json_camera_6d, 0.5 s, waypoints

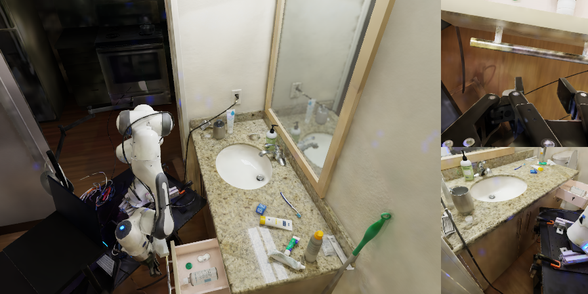R -281 550 1271, 23 72 65, 35 57 -75, 43. Camera 1211, 0 -77 -64
{"arm": {"position": [-0.281, 0.550, 1.271], "rotation": [0.907, -0.404, 0.121, 0.352, 0.565, -0.746], "gripper": 0.043}}

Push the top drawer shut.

{"arm": {"position": [-0.254, 0.604, 1.305], "rotation": [0.914, -0.383, 0.137, 0.353, 0.581, -0.733], "gripper": 0.042}}
